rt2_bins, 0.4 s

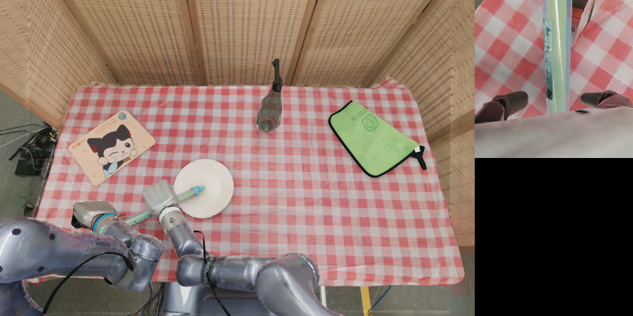R 366 231 94, -24 35 -91, 83 55 -1, 56, tips -8 87 124, -20 134 144, -26 79 95, -37 81 73, -56 79 71. L 289 361 156, -43 14 -89, 79 54 -30, 56, tips 16 84 126, 31 133 140, 29 79 81, 42 79 67, 57 78 57. Camera 242 9 874, 35 -2 -94, 1 -100 3

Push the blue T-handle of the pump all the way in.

0 133 65 173 128 129 128 68 128 126 130 128 132 128 128 128 128 128 128 128 128 128 128 171 152 168 102 113 138 71 129 125 131 128 132 128 128 128 128 128 128 128 128 128 128
